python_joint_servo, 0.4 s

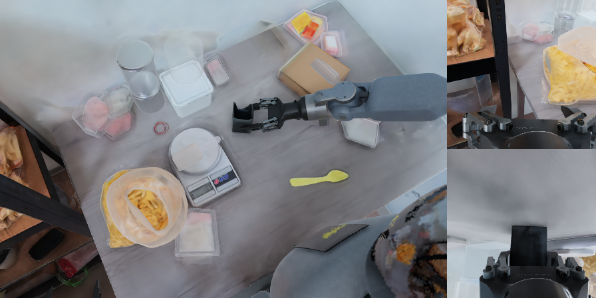R joints 0 29 -72 91 -118 -17 18, 500 -114 40, 47 80 -39, -86 51 0, 55. L joints 97 -69 -89 -113 -8 29 71, 297 461 104, 75 -29 -60, -36 -93 0, 103. Camera 127 163 951, 32 -18 -93, -49 -87 0
right.servo_j([-0.008, 0.505, -1.253, 1.585, -2.063, -0.298, 0.320])
right.gripper.move(0.055)
left.servo_j([1.694, -1.211, -1.549, -1.973, -0.146, 0.498, 1.236])
left.gripper.move(0.103)

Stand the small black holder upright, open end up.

right.servo_j([-0.010, 0.509, -1.252, 1.581, -2.064, -0.306, 0.321])
right.gripper.move(0.042)
